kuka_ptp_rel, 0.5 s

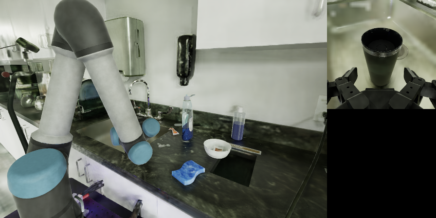R joints -206 -70 143 -161 -35 -92, 471 141 -9, 35 74 -57, 90 -43 0, 85. Camera -109 -457 410, 79 54 -28, 56 -83 -1

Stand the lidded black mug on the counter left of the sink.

PTP_REL {A1 2.02, A2 2.73, A3 -0.62, A4 -5.03, A5 0.01, A6 3.53}
